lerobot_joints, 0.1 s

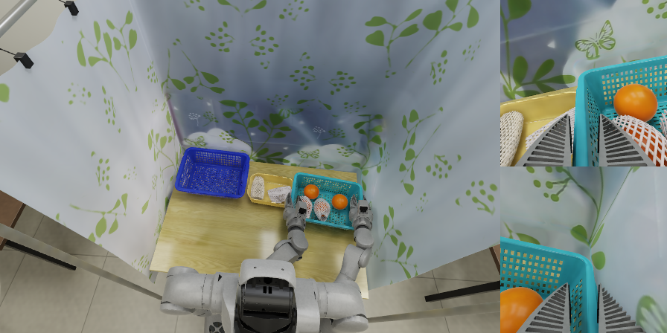R joints -67 3 30 -121 -20 -34 28, 531 -491 93, 86 -23 -45, -13 -96 24, 39. L joints 55 -14 52 -95 -1 40 50, 513 -159 93, 89 -4 -46, -15 -97 -20, 39. Camera -88 44 1333, 52 2 -85, 6 -100 2
{"right_j1.pos": -67.1, "right_j2.pos": 3.3, "right_j3.pos": 29.5, "right_j4.pos": -121.0, "right_j5.pos": -19.9, "right_j6.pos": -34.5, "right_j7.pos": 27.5, "right_grip.pos": 33, "left_j1.pos": 54.5, "left_j2.pos": -13.7, "left_j3.pos": 51.9, "left_j4.pos": -95.1, "left_j5.pos": -0.9, "left_j6.pos": 40.1, "left_j7.pos": 49.8, "left_grip.pos": 33}

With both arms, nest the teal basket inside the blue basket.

{"right_j1.pos": -67.1, "right_j2.pos": 3.2, "right_j3.pos": 29.8, "right_j4.pos": -120.7, "right_j5.pos": -19.9, "right_j6.pos": -34.1, "right_j7.pos": 27.4, "right_grip.pos": 33, "left_j1.pos": 54.6, "left_j2.pos": -13.5, "left_j3.pos": 52.0, "left_j4.pos": -94.9, "left_j5.pos": -0.8, "left_j6.pos": 39.7, "left_j7.pos": 49.8, "left_grip.pos": 34}
